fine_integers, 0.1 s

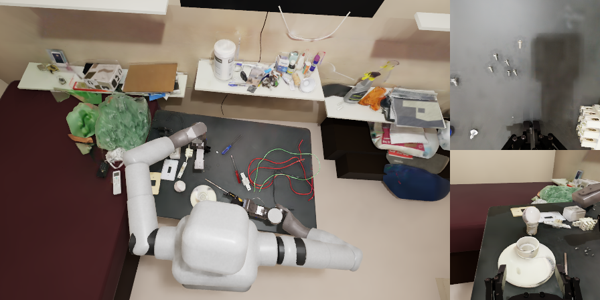R 194 -15 100, 22 95 -21, 97 -23 0, 70. L 480 120 8, -1 0 -100, -4 100 0, 4. Camera 25 -13 1238, 36 1 -93, 6 -100 2
19358,-1495,9981,-15512,-12315,-12464,6964,47990,12009,844,549,-31335,-7,443

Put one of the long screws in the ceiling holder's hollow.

19333,-1485,9969,-15498,-12321,-12459,7020,48115,12001,3164,572,-31350,50,0
